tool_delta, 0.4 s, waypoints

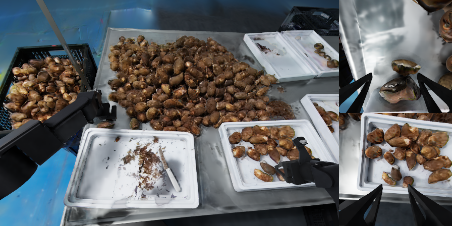R 465 571 158, -2 92 39, 98 -5 17, 58. L -252 693 390, 6 100 4, 98 -7 16, 99. Camera 714, 7 84 54, 100 -8 0

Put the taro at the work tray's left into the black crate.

R500500500500500500501 L497510499500500502499
